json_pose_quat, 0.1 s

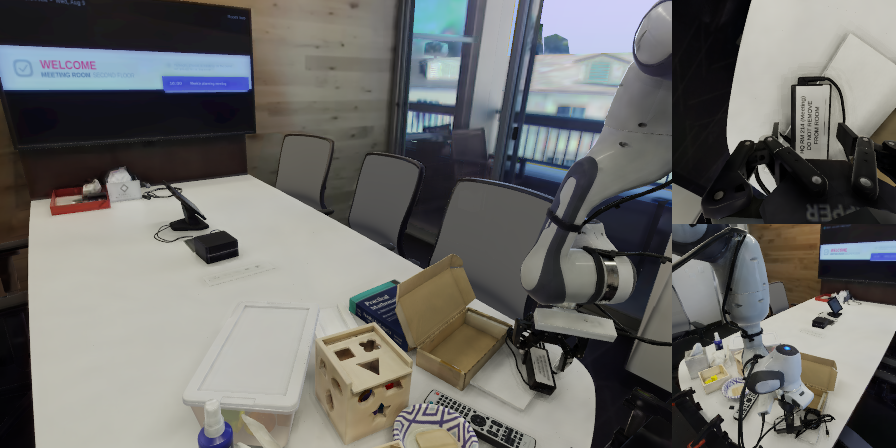R 415 -234 45, 0 0 -100, 76 65 0, 73. Camera 84 558 636, 77 -53 -35, -56 -83 2
{"arm": {"position": [0.415, -0.234, 0.045], "rotation": [0.000, -0.420, -0.907, -0.002], "gripper": 0.073}}

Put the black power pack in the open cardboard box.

{"arm": {"position": [0.418, -0.237, 0.030], "rotation": [-0.002, -0.418, -0.909, -0.002], "gripper": 0.072}}
